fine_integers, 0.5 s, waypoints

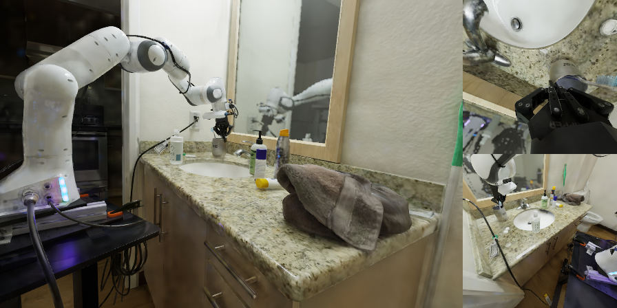R 824 -12 104, 24 -7 -97, -14 99 -10, 5. Camera -221 -821 208, 80 58 -14, 59 -80 6
82368,-1157,10412,-2143,28936,-1234,498

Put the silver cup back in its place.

82375,-1278,10138,-2051,29005,-1174,0
